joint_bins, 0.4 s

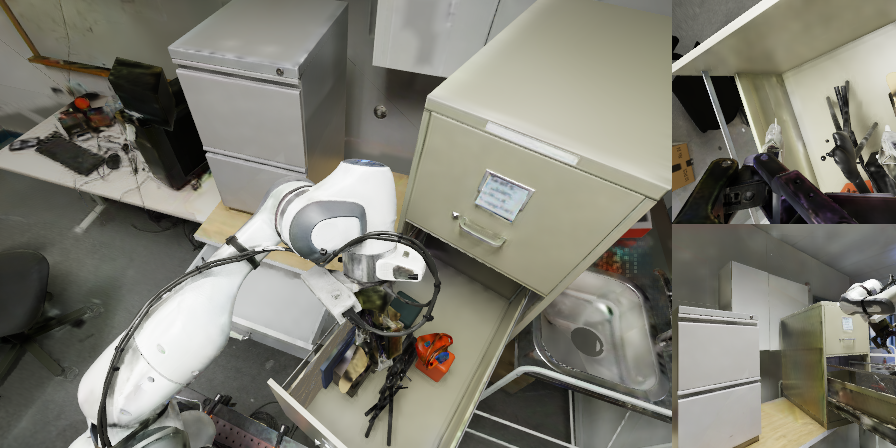R joints -90 -2 62 -73 -30 60 -2, 321 -323 481, -42 -28 -86, 52 70 -48, 67. Camera 96 -345 1110, 58 25 -77, 40 -92 0

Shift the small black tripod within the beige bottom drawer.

116 133 116 128 167 144 83 205
